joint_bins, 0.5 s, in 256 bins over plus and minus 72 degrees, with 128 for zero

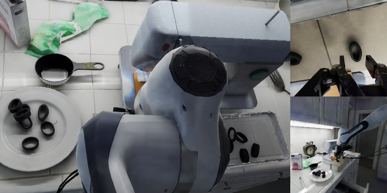R joints 36 25 -35 -108 14 137 6, 664 31 108, 16 -5 -99, 19 98 -2, 41. Camera 457 198 709, 41 -27 -87, -12 -96 25

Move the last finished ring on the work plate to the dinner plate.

128 128 128 128 127 128 129 118
